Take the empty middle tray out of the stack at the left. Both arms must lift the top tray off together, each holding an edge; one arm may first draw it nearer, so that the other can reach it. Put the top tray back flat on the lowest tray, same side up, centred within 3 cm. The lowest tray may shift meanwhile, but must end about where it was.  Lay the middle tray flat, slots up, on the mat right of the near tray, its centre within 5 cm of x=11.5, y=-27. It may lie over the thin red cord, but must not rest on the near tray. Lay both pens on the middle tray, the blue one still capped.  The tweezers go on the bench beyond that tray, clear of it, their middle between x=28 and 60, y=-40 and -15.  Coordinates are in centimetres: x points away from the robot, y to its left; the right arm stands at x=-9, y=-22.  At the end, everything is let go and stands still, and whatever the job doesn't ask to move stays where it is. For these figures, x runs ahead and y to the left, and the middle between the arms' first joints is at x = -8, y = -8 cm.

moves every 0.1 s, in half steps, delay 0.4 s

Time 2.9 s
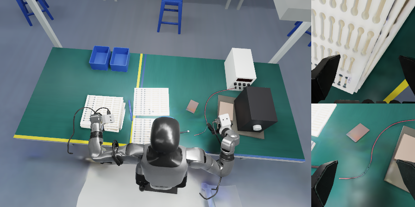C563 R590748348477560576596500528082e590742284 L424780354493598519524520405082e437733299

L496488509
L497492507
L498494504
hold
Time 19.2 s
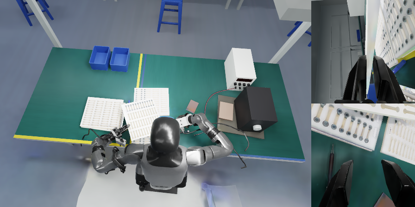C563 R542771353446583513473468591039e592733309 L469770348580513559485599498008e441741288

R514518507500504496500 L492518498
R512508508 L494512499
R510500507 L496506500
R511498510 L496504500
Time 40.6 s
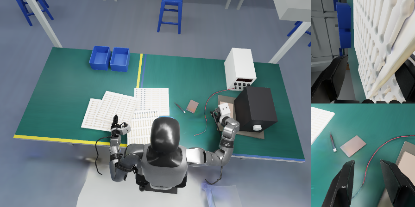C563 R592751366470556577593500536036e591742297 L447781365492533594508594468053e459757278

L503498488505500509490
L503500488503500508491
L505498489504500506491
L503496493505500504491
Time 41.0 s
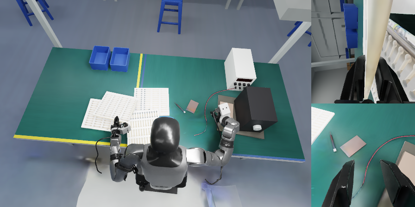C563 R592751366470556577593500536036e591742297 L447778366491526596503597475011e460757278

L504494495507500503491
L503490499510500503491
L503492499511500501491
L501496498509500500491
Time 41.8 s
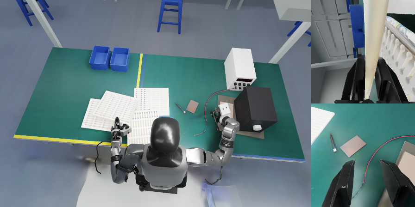C563 R592751366470556577593500536036e591742297 L448777364490519598496598481010e461757276

hold
hold
hold
L504492497503502499491
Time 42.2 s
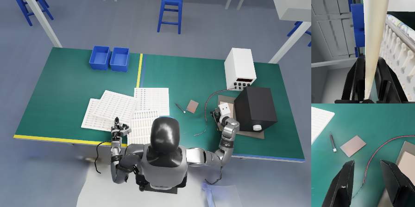C563 R592751366470556577593500536036e591742297 L447776364489517598495598483010e461757276

L507484495
L526468488505510498491
L541456484507516499491
L572460475506528496491
L597466469506536496491
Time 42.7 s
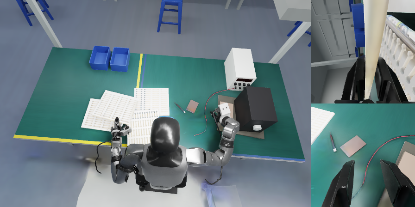C563 R592751366470556577593500536036e591742297 L448776364490516598496598483010e461757276

L620476467504544497491
L630482470503548499491
L635488474501550498491
L637492478500552500491
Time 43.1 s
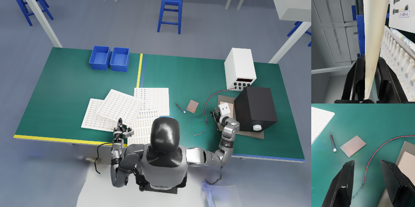C563 R592751366470556577593500536036e591742297 L456771360501515599494599485010e461754271

L638494476500554500491
L638496476500554500491
L637498473498554499491
L638498471497554501491
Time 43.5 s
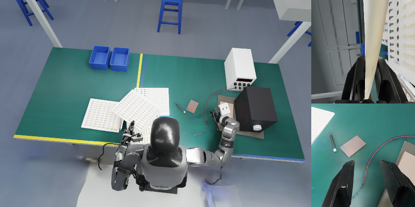C563 R592751366470556577593500536036e591742297 L478769355528514595492599488010e462752268

L638502463496556503491
L635504456496556503491
L633510447494556504491
L630514443494556504491
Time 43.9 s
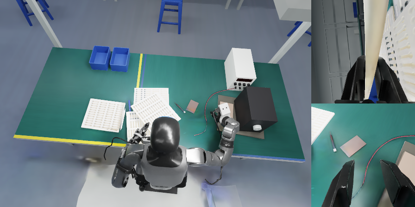C563 R592751366470556577593500536036e591742297 L501768352556514582488599492010e462755272

L630514439493558505491
L629516436495558506491
L615522438493552510491
L600528444494546513491
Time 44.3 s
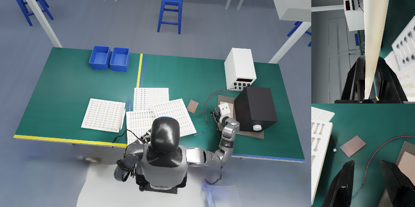C563 R592751366470556577593500536036e591742297 L523769346579517559482598496010e464761281

L567534457496532513491
L543538470498520513491
L520530481498510508491e504500515
L514516489499506502491e498500513
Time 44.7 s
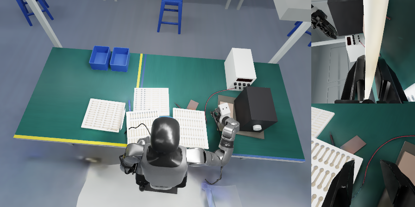C563 R592751366470556577593500536036e591742297 L544771338592522532477597501010e470766292

L509506491
L506502492
L504502491
L504502491
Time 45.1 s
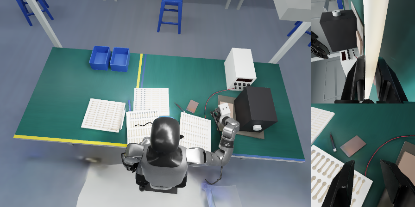C563 R592751366470556577593500536036e591742297 L550777334593528522470595503010e473767296

L504502491
L504500491
L503502495
L502500496
hold
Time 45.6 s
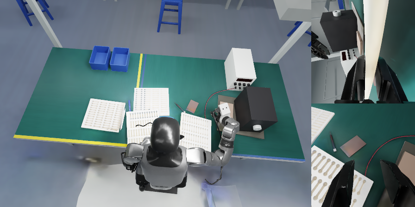C563 R592751366470556577593500536036e591742297 L551777334594528522471596503010e473767297

hold
L502504496497502507540
L503510499494500513540
L505512504490496520540
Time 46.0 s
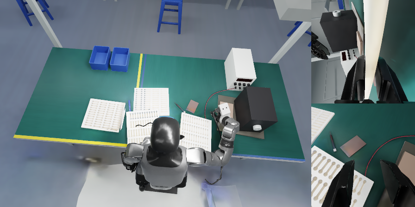C563 R592751366470556577593500536036e591742297 L551777334594528522471596503010e473767297

L507514508487494527522
L507516508484494532508
L507518508483494534500
L496516505486494529500
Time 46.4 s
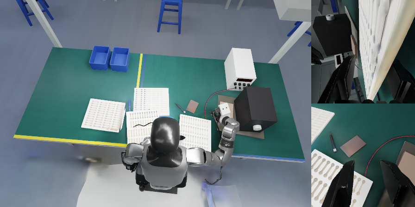C563 R592751366470556577593500536036e591742297 L551781332591537519463593500045e474767298

L484514501489494523500
L468496498494496513500
L458482495497496507500
L459450498501496498500
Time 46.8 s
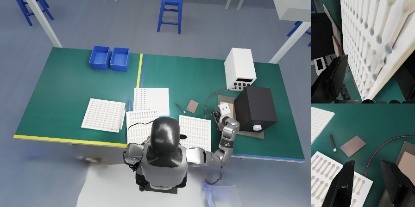C563 R592751366470556577593500536036e591742297 L552785333581557517444582491060e478767299

L464426505502494496500
L460416523511484477500
L449424535521474461500
L427442554531460446500
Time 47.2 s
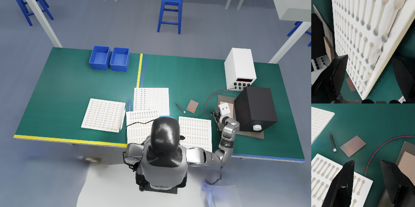C563 R592751366470556577593500536036e591742297 L547784331575564515437577488060e477767298

L419446567542452436500
L408456575548446434500
L405458576549446435500
L396470567542452445500
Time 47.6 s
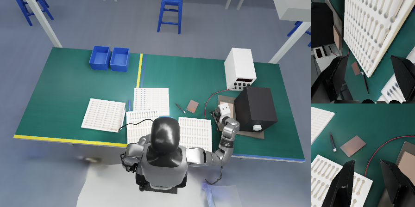C563 R592751366470556577593500536036e591742297 L538774334581553526449585486060e471766293

L388474557537458451500
L369492532515480478500
L355508510496498503500
L343508495482512518500
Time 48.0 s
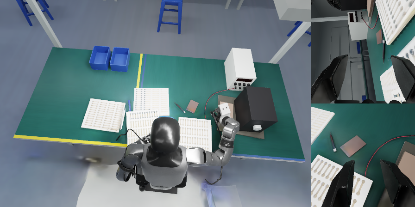C563 R592751366470556577593500536036e591742297 L524767344581509558490599499060e464761280

L340506491478516523500
L337506488478520527500
L336508489477520529500
L351520490478516527500
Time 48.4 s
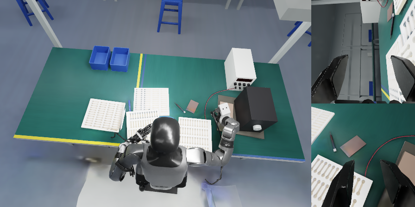C563 R592751366470556577593500536036e591742297 L502768348577499564498600504060e455755280

L366534488481514526500
L414552489488508516500
L452570490489502513500
L495558496495498506500
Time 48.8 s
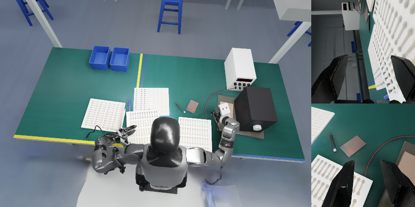C563 R592751366470556577593500536036e591742297 L476771345584523549479597490060e441740288

L518540500499498506500e503510504
L530518506e501500494
L538500514506498501500
L531496515
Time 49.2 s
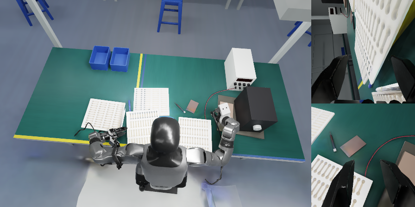C563 R592751366470556577593500536036e591742297 L464780343585533541471594484060e439738298

L520496514
L505496513505496503500
L495496511504496502500
L491496509504496502500
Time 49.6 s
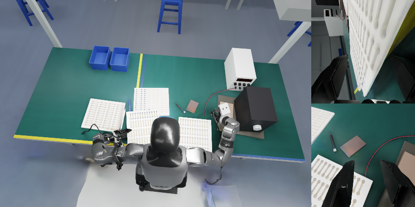C563 R592751366470556577593500536036e591742297 L470784343585534540470594483060e440740297

L489496508503496504500
L489496508503496504500
L489496508504496502500
L491496509
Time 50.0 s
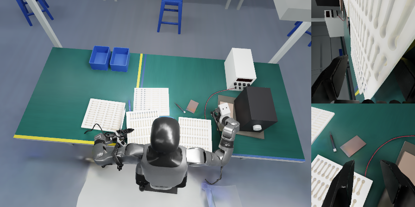C563 R592751366470556577593500536036e591742297 L473784343585534540470594483060e440740296

L492496507
L496498505
L498498504
hold
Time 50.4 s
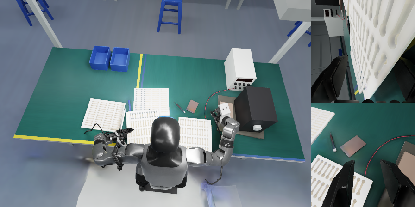C563 R592751366470556577593500536036e591742297 L472784344584535541470594483060e440740296

hold
hold
L500496500503500499460
L499492497504500497460
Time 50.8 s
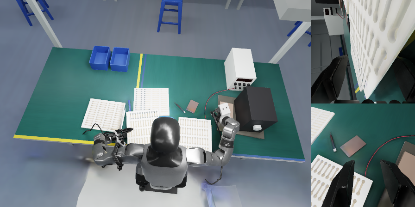C563 R592751366470556577593500536036e591742297 L472784344584535542470594484060e440740296

L499486497508502493460
L499478497512504490473
L495480496512504490487
L491486491508502493490
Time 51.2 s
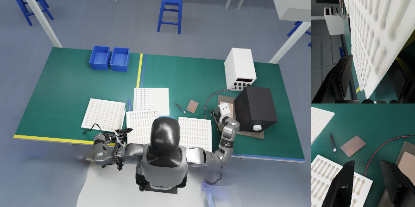C563 R592751366470556577593500536036e591742297 L471783344584534543470594484037e440740296

L491486491508502493492
L491488491505500494493
L487476496503494493494
L484460501503488490494
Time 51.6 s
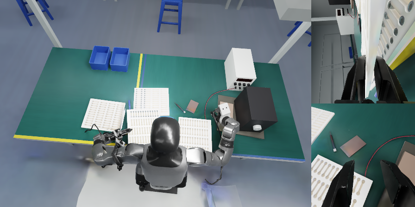C563 R592751366470556577593500536036e591742297 L472778345587522544478597493009e440740296

L467454513505472489494
L454456522508460488494
L440468528508448493494
L432474529509442495494
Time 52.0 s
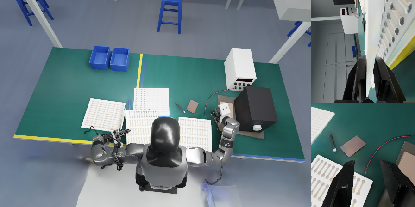C563 R592751366470556577593500536036e591742297 L469776343587519546481598494008e440739294

L428478529508438497494
L426480529508438497494
L425482530508438497494
L424486528505440498494
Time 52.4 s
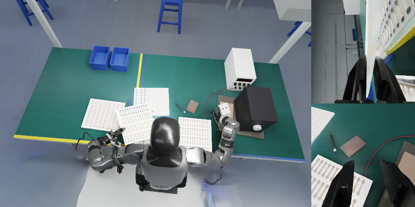C563 R592751366470556577593500536036e591742297 L461772345573517566485599491008e439736288

L424492523503438499494
L424496519502438501494
L422496518502438501494
L421498517502438501494
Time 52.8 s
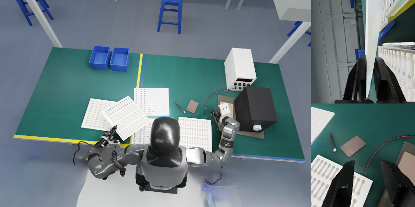C563 R592751366470556577593500536036e591742297 L448771349545516588489599488008e442737280

L429504514502444501494
L434510512499450502494
L454520507496466503494
L472530502495478502494
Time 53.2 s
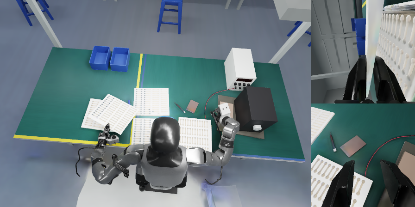C563 R592751366470556577593500536036e591742297 L435772352509517598493598483008e446741274

L491528500496492500494
L497524496
L502512496
L503504499
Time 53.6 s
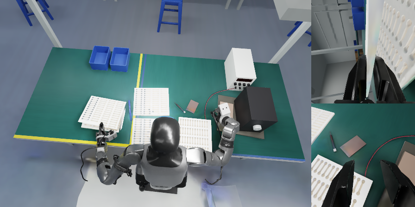C563 R592751366470556577593500536036e591742297 L425775354482518597497598481008e450746274

L504500500
L504500500
L504498500
L504498500
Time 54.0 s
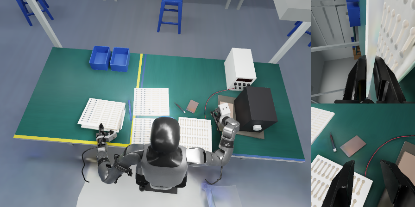C563 R592751366470556577593500536036e591742297 L423779354479520596497598479008e450748275

L504498500
hold
hold
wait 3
L500504500492498498539
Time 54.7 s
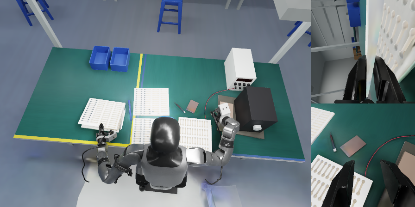C563 R592751366470556577593500536036e591742297 L424779354479520596497598479008e450748275

L499506502485498495539
L496514503469498490530
L492516503460496485510
L492516503454494484500
L493516501453494482500
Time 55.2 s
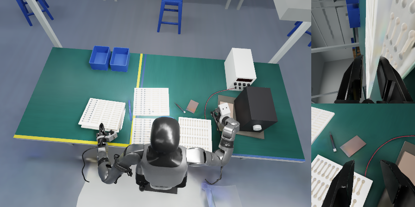C563 R592751366470556577593500536036e591742297 L425779354480522596497597477026e450747275

L498510486465494485500
L501504470476496490500
L503478461489496495500
L505458462
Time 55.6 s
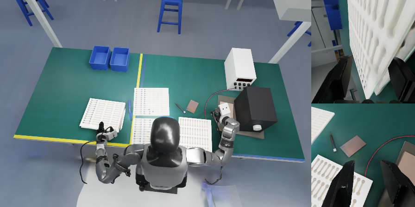C563 R592751366470556577593500536036e591742297 L424783355482546587505589454046e447744275

L507434481505496485500
L509424500508494470500
L516440517513488442500
L527458527519484420500
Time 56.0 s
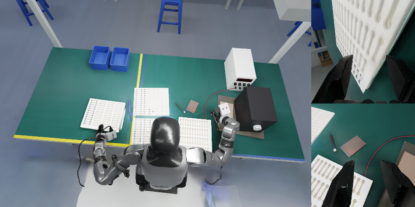C563 R592751366470556577593500536036e591742297 L425783349483559579510580441046e446739273

L529474527520480403500
L526482524518478398500
L527484522519478396500
L529486523519478396500e518548518
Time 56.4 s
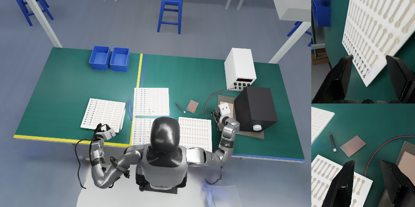C563 R592751366470556577593500536036e591742297 L427773349492558581531579446046e447736270

L530488521518480395500e523550518
L529488523518482395500
L529486523517482397500
L531488524518482395500
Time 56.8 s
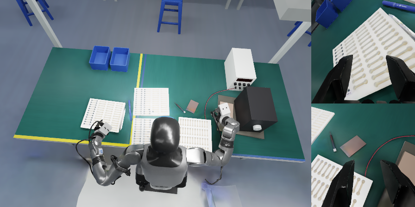C563 R592751366470556577593500536036e591742297 L433769354513545588577552462046e448742273

L537494534509482409500
L543498545503484421500
L564516573477488456500
L578532596457490484500
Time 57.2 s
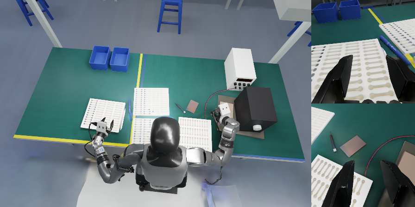C563 R592751366470556577593500536036e591742297 L438767359523522595597499477046e452750276

L593548610437496505500e490520617
L595556611431496513500e505514651
L582570591429500514500
L568582571430500515500
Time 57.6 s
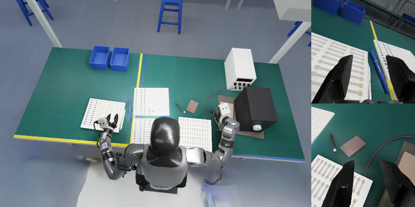C563 R592751366470556577593500536036e591742297 L445768369516518597592461492046e455756283

L542576538444500511500
L527560518461502508500
L514536503479504503500
L512512503493504501500
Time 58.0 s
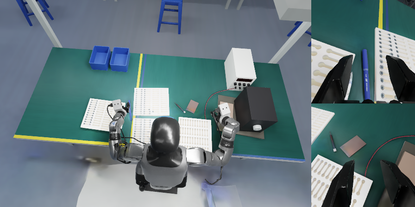C563 R592751366470556577593500536036e591742297 L459775389510552585594468509046e455758307

L509498504
L507492508
L509492509
L510492507
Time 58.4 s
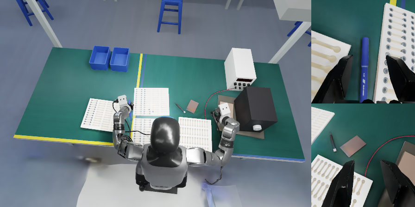C563 R592751366470556577593500536036e591742297 L462785392507570571595475516046e458756318

L506492505
L505494504
L505496504
L501498503
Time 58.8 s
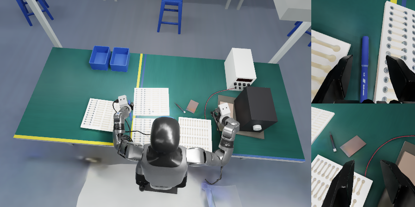C563 R592751366470556577593500536036e591742297 L463785392507570571596475516046e458755318

L500500500
hold
hold
L499504488496500500476
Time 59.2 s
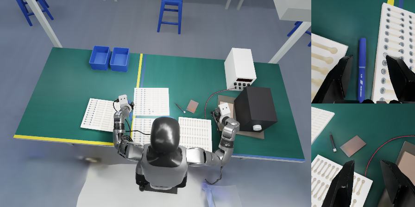C563 R592751366470556577593500536036e591742297 L463784393508570571596475514046e459755319

L500508478490502502476
L501518461483506503487
L503524453479508503500
L502530463483506503500
